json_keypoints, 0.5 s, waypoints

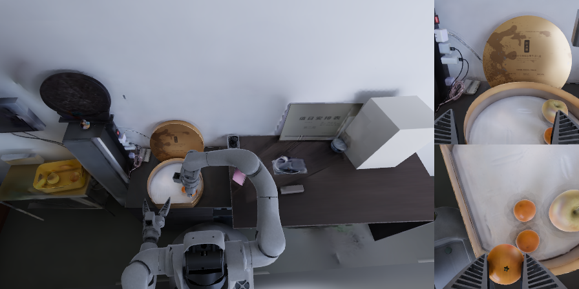R 405 86 136, 6 8 -100, 94 -33 3, 41. L 340 261 220, 93 0 -36, 0 -100 -2, 119. Camera -110 -36 1457, 53 -3 -84, -6 -100 0
{"right": {"points": [397.8, 76.8, 255.1, 375.9, 95.9, 134.7, 433.3, 76.0, 136.5]}, "left": {"points": [228.3, 261.1, 263.0, 340.1, 191.8, 219.1, 340.7, 330.8, 221.3]}}

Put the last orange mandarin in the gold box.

{"right": {"points": [449.3, 168.8, 245.3, 432.6, 191.9, 125.3, 489.5, 187.4, 130.2]}}
